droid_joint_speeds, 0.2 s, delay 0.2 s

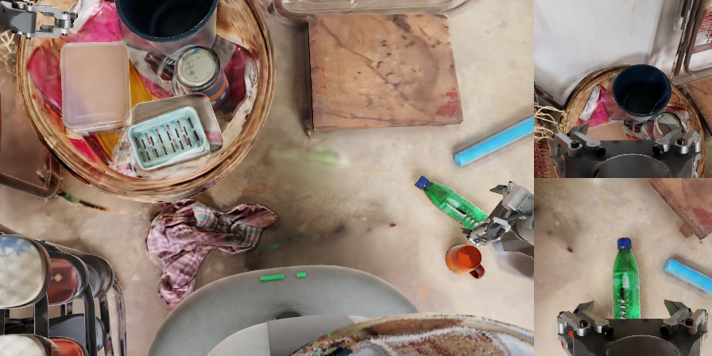R joints -85 30 19 99 10 -34 -27, 312 -398 116, 31 12 -94, 74 -66 16, 97. L joints 79 34 -39 -108 -122 34 -6, 548 326 552, 56 -15 -81, -29 -96 -2, 97. Camera 115 42 1230, 25 -1 -97, -6 -100 0

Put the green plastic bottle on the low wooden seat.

[0.02, -0.08, -0.08, 0.00, 0.11, 0.02, 0.08, 0.00, 0.00, 0.00, 0.00, 0.00, 0.00, 0.00, 0.00, 0.00]
